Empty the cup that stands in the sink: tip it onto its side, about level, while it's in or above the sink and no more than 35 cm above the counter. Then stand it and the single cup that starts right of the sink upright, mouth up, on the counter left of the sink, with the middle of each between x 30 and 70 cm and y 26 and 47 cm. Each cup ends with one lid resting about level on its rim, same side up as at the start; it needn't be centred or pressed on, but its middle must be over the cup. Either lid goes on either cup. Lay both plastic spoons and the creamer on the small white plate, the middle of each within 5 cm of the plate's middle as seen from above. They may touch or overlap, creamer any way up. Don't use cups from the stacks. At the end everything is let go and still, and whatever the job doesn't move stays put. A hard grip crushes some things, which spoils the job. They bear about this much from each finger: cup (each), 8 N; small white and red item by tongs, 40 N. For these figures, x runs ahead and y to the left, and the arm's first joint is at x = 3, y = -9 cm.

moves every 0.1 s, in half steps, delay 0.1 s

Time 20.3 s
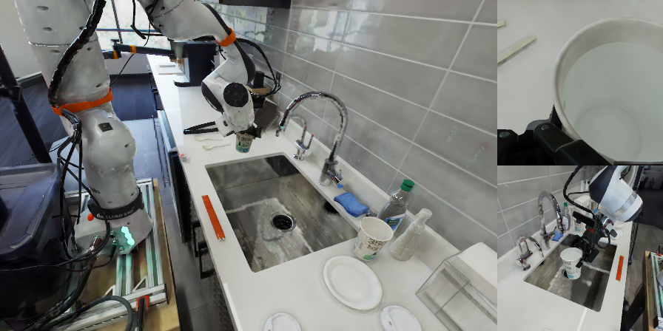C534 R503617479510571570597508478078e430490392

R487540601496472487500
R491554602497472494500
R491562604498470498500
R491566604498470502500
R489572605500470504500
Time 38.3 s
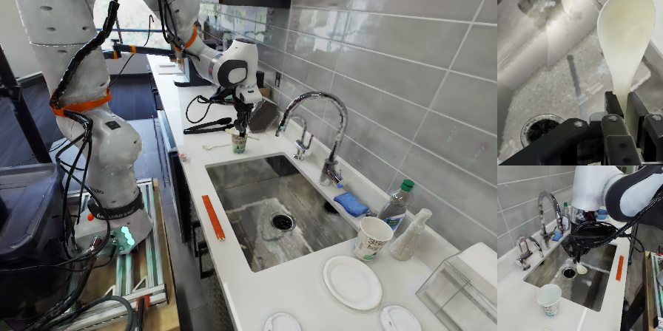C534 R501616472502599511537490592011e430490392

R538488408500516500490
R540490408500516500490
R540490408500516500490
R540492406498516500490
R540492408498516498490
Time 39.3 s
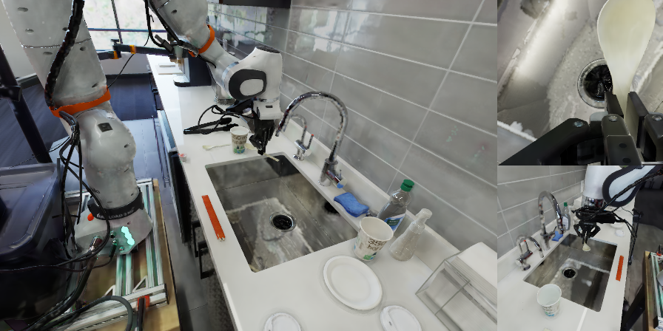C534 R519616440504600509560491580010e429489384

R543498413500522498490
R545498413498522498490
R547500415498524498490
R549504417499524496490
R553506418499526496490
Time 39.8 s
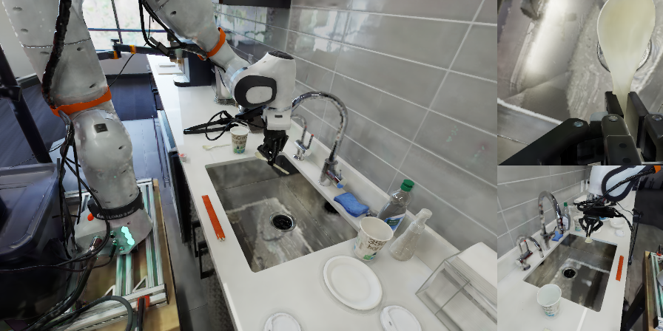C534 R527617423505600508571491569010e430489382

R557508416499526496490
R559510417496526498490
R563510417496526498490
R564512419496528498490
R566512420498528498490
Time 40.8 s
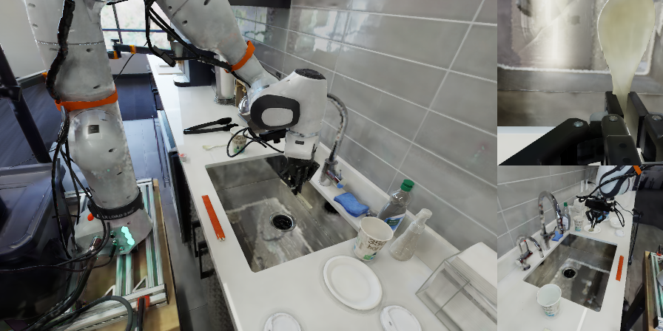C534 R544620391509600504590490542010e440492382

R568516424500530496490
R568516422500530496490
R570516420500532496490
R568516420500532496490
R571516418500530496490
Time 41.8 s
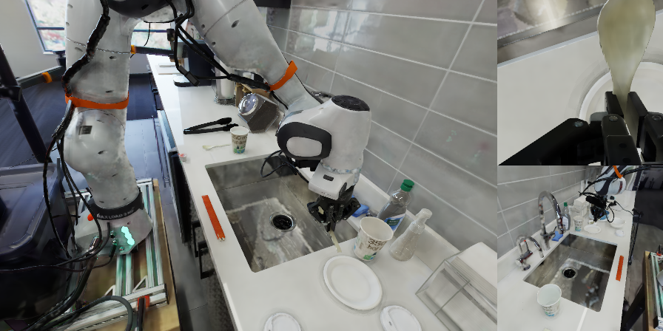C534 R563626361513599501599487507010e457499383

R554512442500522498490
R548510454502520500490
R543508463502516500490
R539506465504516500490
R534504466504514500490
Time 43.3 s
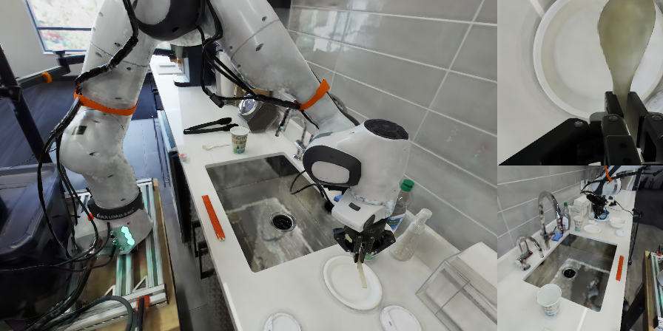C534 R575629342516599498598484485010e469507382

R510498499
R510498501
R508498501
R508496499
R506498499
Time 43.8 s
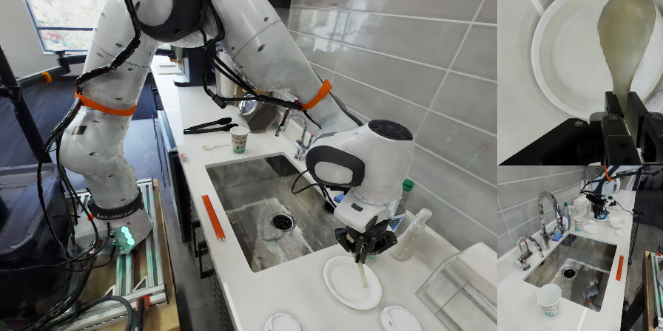C534 R576629342515599499598485484010e470508382

R504500499
hold
hold
hold
hold
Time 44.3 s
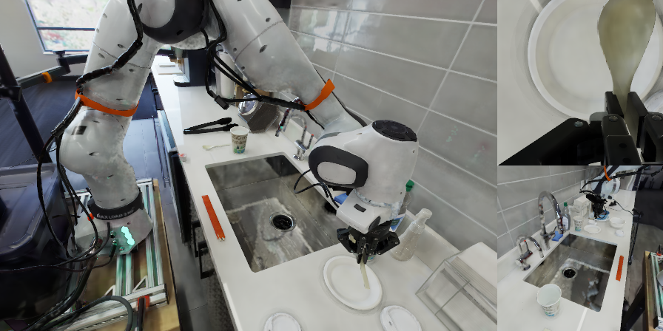C534 R577629342515599499597485483010e471509382

hold
Re496498500
R500498500e498498500
Re498498500
Re498498500
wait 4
R500528502
R499558506
R499566506
R501578504
R506578501
R508570501
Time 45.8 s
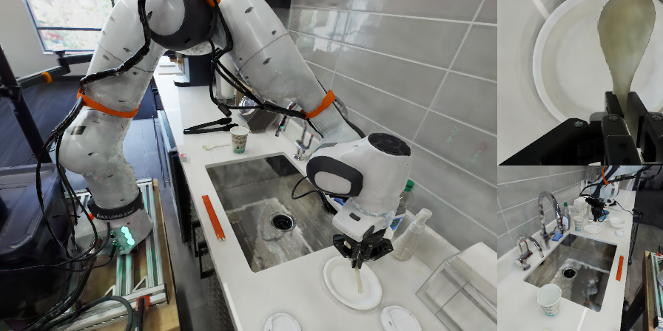C534 R576637343513599500598487483010e474512382

R508560499
R510548499497498494490
R512532500499498494490
R512526498
R512522498
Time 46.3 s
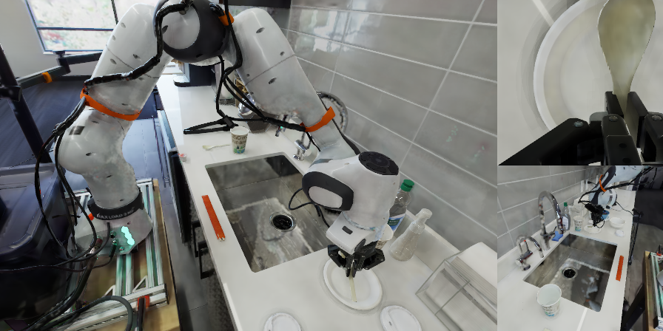C534 R576647344514599500598487483010e478516382

R515522496
R515524496
R514520498
R514522498
R514522498
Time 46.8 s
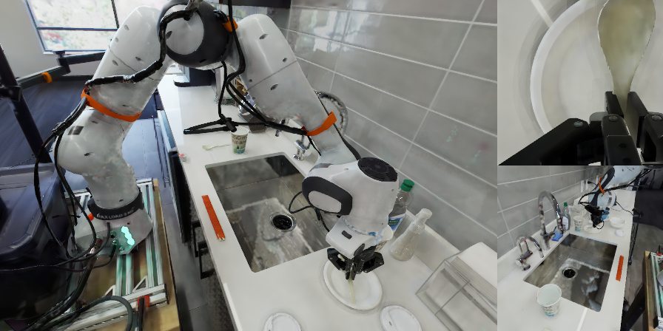C534 R576650344514599501598487483010e479518381

R512518498
R511514495
R511508495
R510506497
R510506497
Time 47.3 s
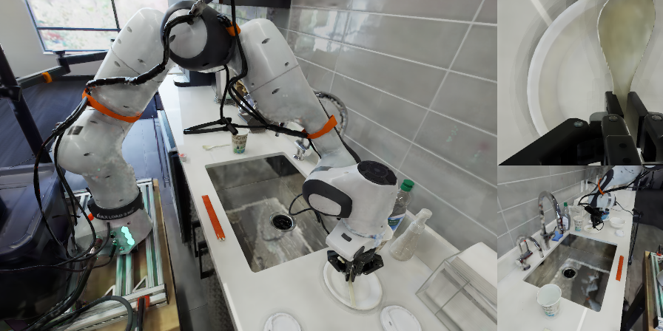C534 R577651344514599500598487483010e480519381

R510506499
R506506499
R504504499
hold
hold
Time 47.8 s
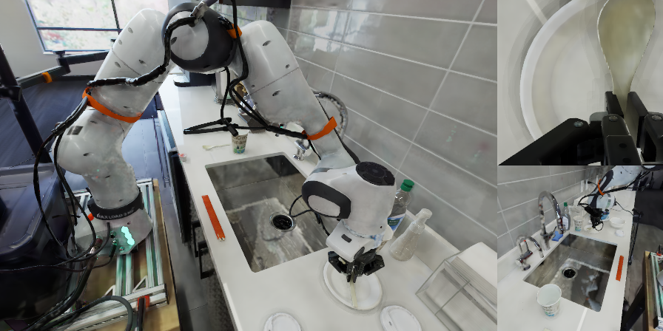C534 R578652343515599500597485483010e481520381

hold
hold
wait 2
R498500502500500500514
R498500502500500500510
R498500500500500500510
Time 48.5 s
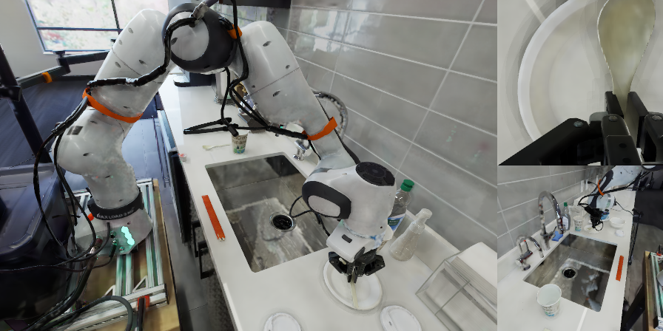C534 R578652343516599500597484484015e481520381

hold
hold
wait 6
R496462500
R492426497498498502500
R470414484498484504540
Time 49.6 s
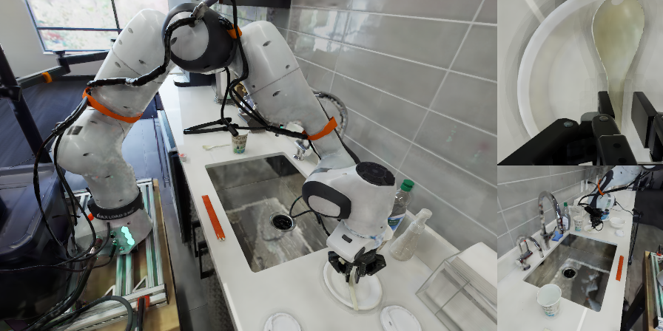C534 R578651343516599499597484484020e480519381

R445414475495472507540
R415434467496462514540
R396454461496456516540
R388466460496454516540
R386470458496452516537
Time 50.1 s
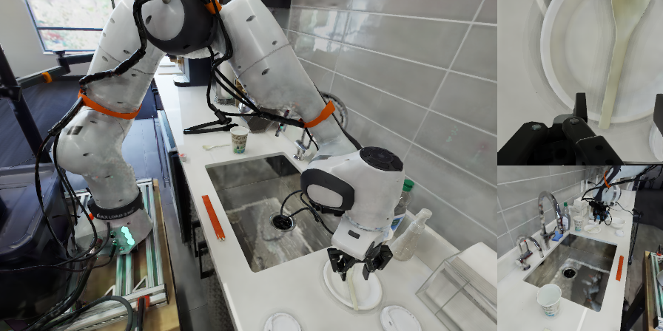C534 R572640336515599499599485502055e474512379

R388470460496454516528
R390466460498454514519
R392462460498456514510
R392460458498458514500
R394460459499460512500
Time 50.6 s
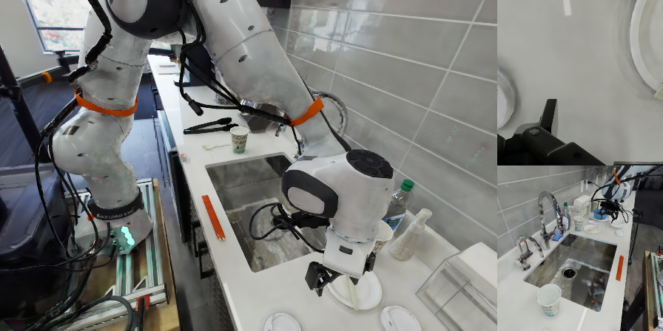C534 R557637326509600499595492530088e466505374

R396460459500462512500
R396460459500464512500
R400462459500468512500
R423468474501476508500
R432472481501480508500
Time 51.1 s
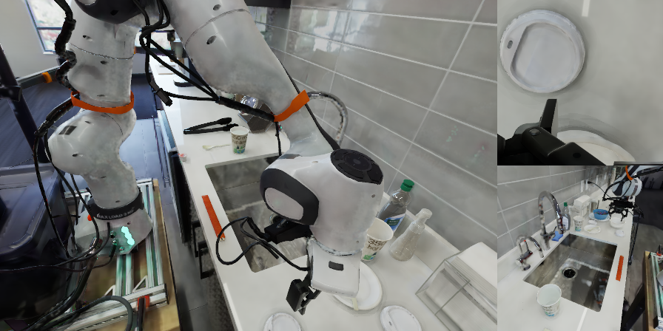C534 R543632316505600499587496550088e458500370

R437476486501482508500
R441478487501482508500
R443478487501484508500
R449480488501488508500
R453480490501490508500
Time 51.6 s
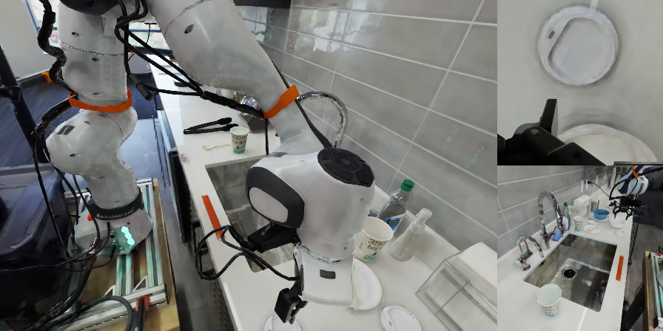C534 R536629312504600500581497559088e453498368

R457482493501490508500
R458484495501492506500
R464486498501494506500
R464486498501494506500
R464486496499492506500
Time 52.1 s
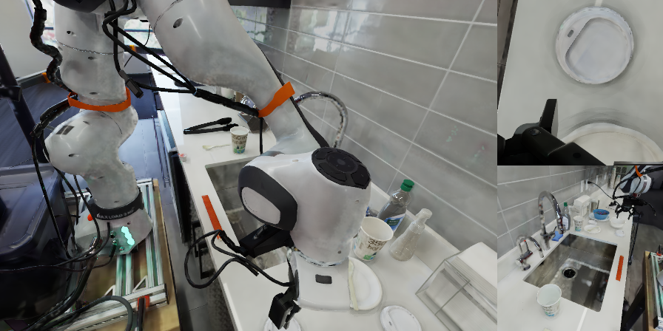C534 R533628310503600500578498562088e451497368

R466486498499494506500
R470488500499496506500
R473488503501498506500
R475490503501498506500
R475490503501498506500
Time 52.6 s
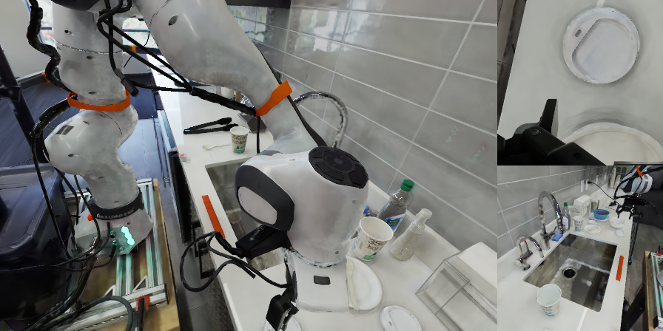C534 R531627309503600500577498564088e450496368

R475490503501498506500
R479490503
R486492502
R494496503
hold
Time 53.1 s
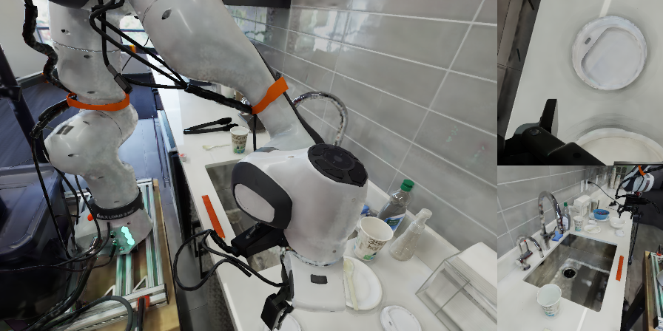C534 R528626309500600500576500565088e448495368

hold
R502504502
R504504500
R504502500
R504502500
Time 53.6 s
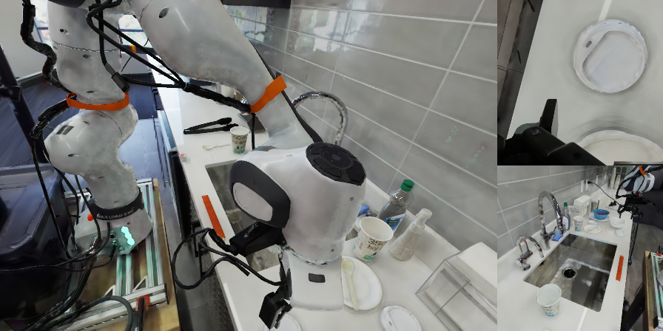C534 R528626309500600501576500565088e447495368

R504502499
R502502496
R502502496
R502502496
R502532500
R503562504
R503570504
R509588509498498498500
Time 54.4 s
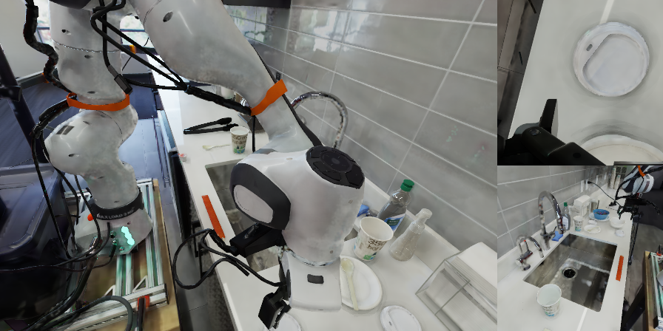C534 R527628310499600500577501564088e449496368

R511598509
R513600510500494496500
R509576505500494496500
R510568499500496496500
R511558493503498494500
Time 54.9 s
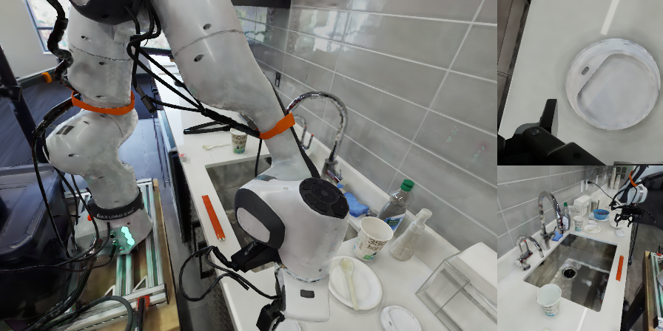C534 R527643313497600499576503565088e459501368

R513552492503498494500
R513540490503498494500
R516534488
R519530490
R519526490501498494500
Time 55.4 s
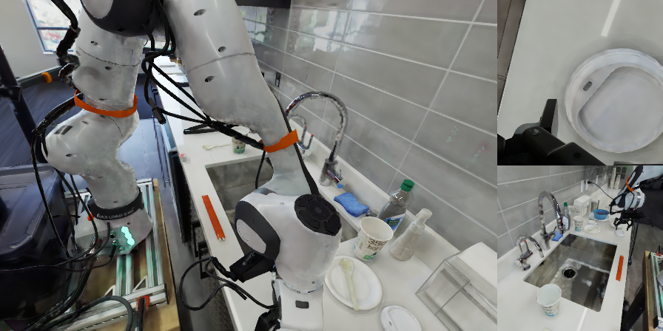C534 R527651313497600500576502565088e464504367

R519524490
R517526490
R517528490
R515528490
R515526490
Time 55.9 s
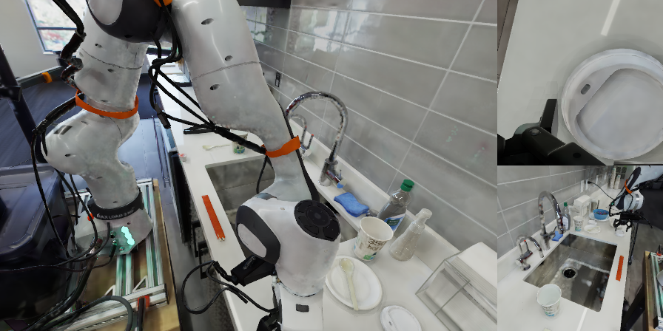C534 R528654313498600499576502565088e466506366

R515526492
R515520492
R515516492
R515512492
R515510492
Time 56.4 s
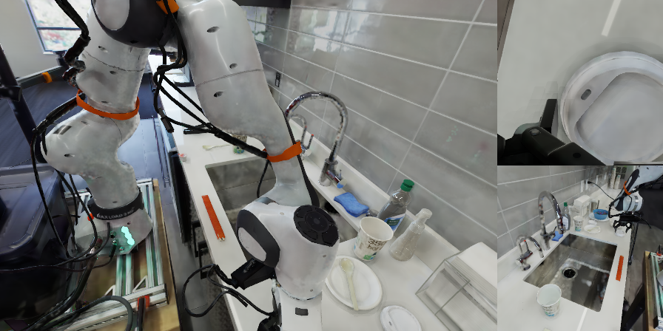C534 R528656312498600499576502565088e468508366

R511508491
R507506493
R504504497
hold
hold
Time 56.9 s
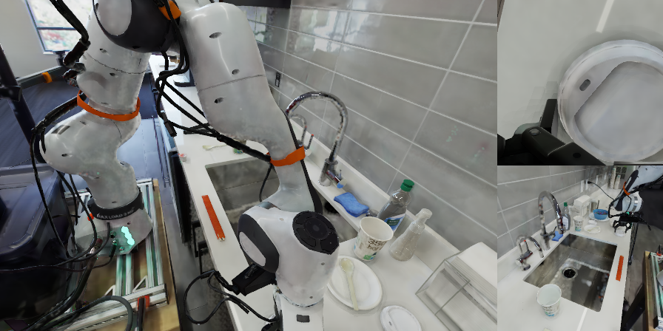C534 R529657311500600500575500566088e469509364

R500498504
R498498502
R498498502
R498498502
R498498502
R498498502
R498498502
R498498502500500500467
R498498502500500500467
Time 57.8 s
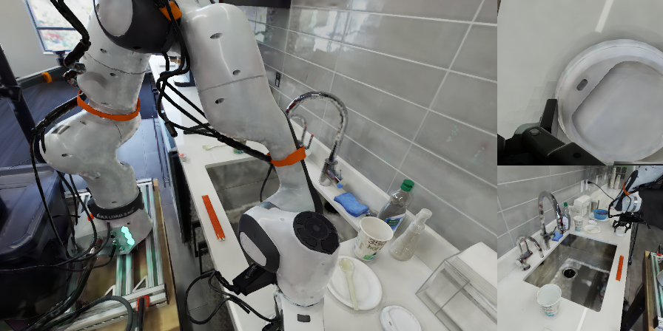C534 R530658311500600500575500566086e469509364

R498498502500500500471
R498498502500500500477
R498498502500500500477
R498498502500500500477
R498498502
R498498502
R496498501
R496498501
R496498501
R498498502
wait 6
R495462511
R489426523
